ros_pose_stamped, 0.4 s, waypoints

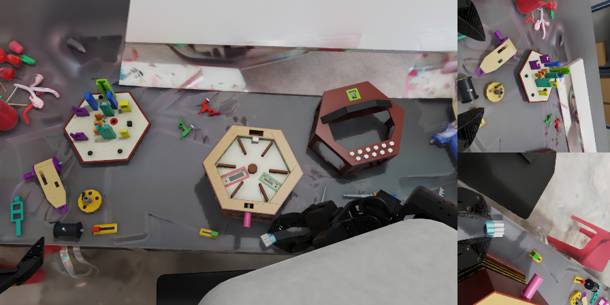R 238 -52 28, -6 68 -73, 86 40 31, 23. L 270 454 146, 75 -30 -59, -39 -92 -4, 92. Camera 151 56 914, 31 -2 -95, -5 -100 0
right_pose: {position: {x: 0.2377, y: -0.0524, z: 0.0280}, orientation: {x: -0.454, y: -0.812, z: -0.304, w: 0.205}}
right_gripper: {position: 0.0234}
left_pose: {position: {x: 0.2696, y: 0.4540, z: 0.1463}, orientation: {x: 0.870, y: -0.189, z: 0.449, w: 0.072}}
left_gripper: {position: 0.0924}

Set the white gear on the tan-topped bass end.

right_pose: {position: {x: 0.2376, y: -0.0513, z: 0.0229}, orientation: {x: -0.452, y: -0.815, z: -0.302, w: 0.201}}
right_gripper: {position: 0.0000}
